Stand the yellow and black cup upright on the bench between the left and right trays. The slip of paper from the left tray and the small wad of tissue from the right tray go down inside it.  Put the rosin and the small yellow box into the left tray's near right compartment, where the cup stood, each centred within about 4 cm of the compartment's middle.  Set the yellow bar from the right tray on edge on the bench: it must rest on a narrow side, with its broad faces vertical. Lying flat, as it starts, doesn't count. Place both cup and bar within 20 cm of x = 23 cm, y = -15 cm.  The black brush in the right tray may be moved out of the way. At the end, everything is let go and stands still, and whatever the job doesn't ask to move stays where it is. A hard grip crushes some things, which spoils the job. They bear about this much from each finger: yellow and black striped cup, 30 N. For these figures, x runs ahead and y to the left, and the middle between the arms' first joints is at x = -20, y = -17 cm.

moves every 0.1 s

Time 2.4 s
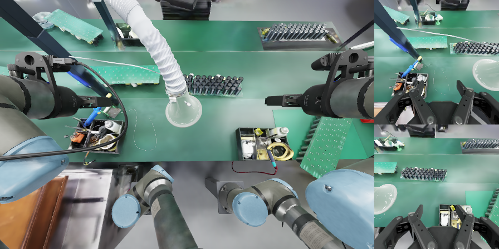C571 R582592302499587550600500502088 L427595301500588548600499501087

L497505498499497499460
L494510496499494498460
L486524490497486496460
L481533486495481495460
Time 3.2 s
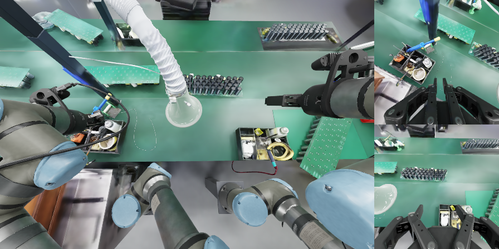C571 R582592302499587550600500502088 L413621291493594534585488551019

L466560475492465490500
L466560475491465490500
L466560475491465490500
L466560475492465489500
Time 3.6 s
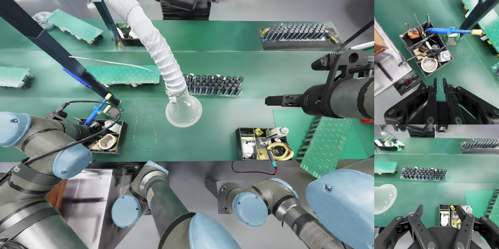C571 R582592302499587550600500502088 L400643282493598520552486584019

L468556476493467490500
L471552478493470491500
L476542482493475493500
L481535485494479494500
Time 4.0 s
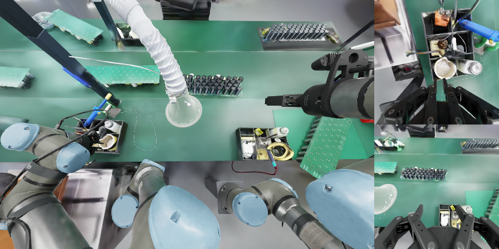C571 R582592302499587550600500502088 L390661274498600509516491598019

L487523491497487496500
L492516494498492497500
L496506498499497499500
L498502499
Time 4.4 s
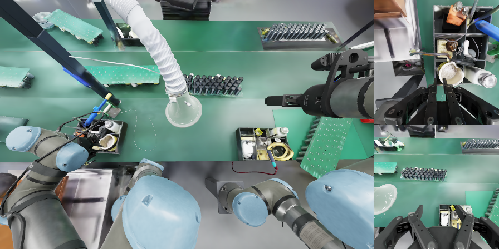C571 R582592302499587550600500502088 L387667272501600507506493600019

hold
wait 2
L499504501
L499509501
L500518502
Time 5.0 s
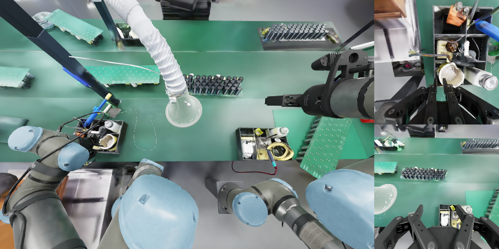C571 R582592302499587550600500502088 L387668272500600507506493600019

L500522503500499500500
L500524503
L500523502
L501518501
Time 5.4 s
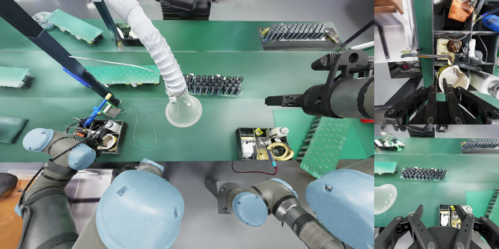C571 R582592302499587550600500502088 L387677273500600507505493600019

L501514500
L501507500
L501503500
L501500500500500500487
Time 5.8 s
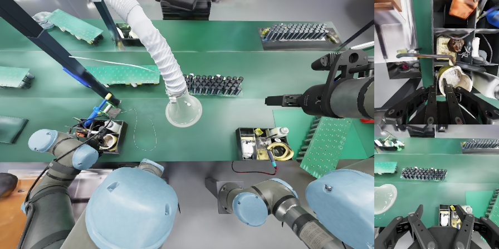C571 R582592302499587550600500502088 L387679273500600507505493600019

L501500500500500500487
L500500500500500500487
hold
hold
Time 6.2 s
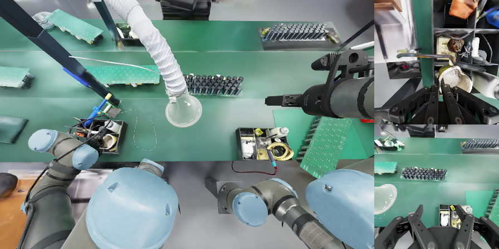C571 R582592302499587550600500502088 L387679273500600507505493600007

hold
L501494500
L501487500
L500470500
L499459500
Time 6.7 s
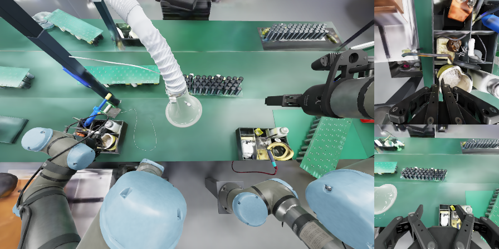C571 R582592302499587550600500502088 L387672273500600507505493600007

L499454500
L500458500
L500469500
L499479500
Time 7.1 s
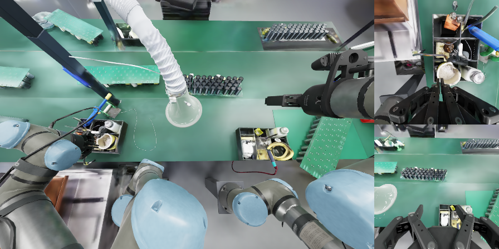C571 R582592302499587550600500502088 L387658273500600507505493600005

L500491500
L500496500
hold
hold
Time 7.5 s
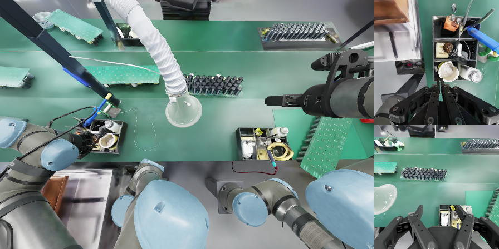C571 R582592302499587550600500502088 L387657273500600507505493600005

hold
L500505500500500500514
L500511501500500500513
L500525502500500500513
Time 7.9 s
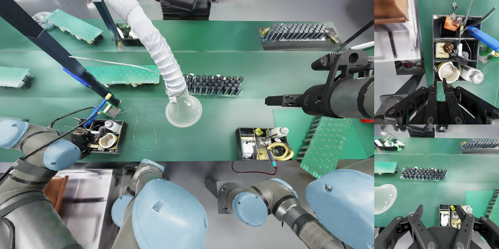C571 R582592302499587550600500502088 L387660273500600507505493600018

L500535502
L500538502
L500534502
L500528502
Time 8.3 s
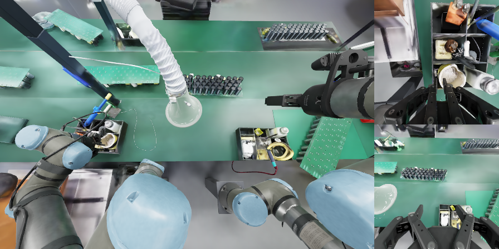C571 R582592302499587550600500502088 L387672274500600507505493600019

L501525501
L501518501
L501514501
L500507501
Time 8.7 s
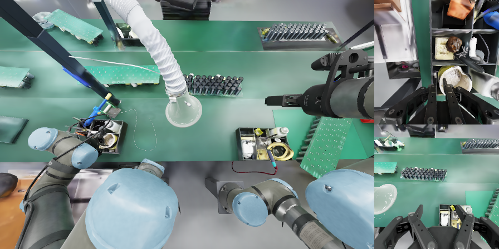C571 R582592302499587550600500502088 L387678274500600507505493600019

L500504500
L500501500500500500487
L500500500501500500487
L500500500500500500487
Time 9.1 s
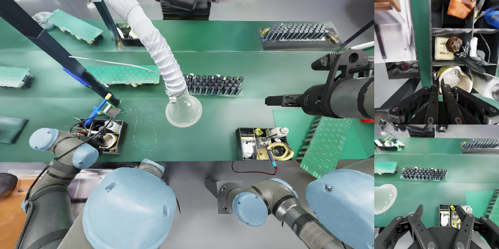C571 R582592302499587550600500502088 L387679275500600507505493600007

hold
hold
hold
hold
L500496499
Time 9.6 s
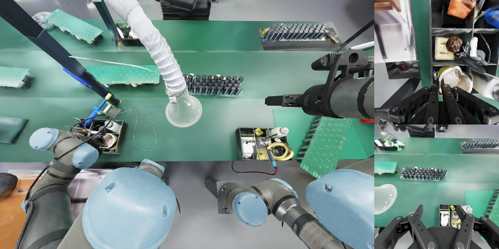C571 R582592302499587550600500502088 L387679274500600507505493600007

L500493497
L500484498
L499478499
L499466500
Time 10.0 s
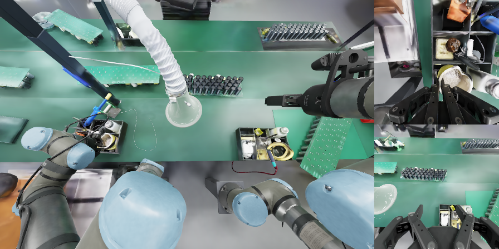C571 R582592302499587550600500502088 L387673274500600507505493600007

L500460500
L500460500
L500466501
L500477501
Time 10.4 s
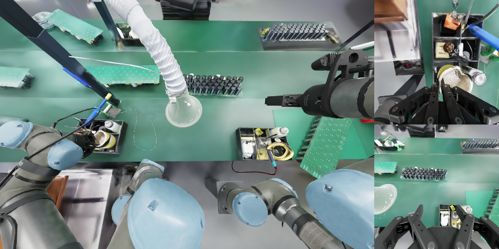C571 R582592302499587550600500502088 L387660274500600507505493600006

L499484501
L500494500
L500497500
hold
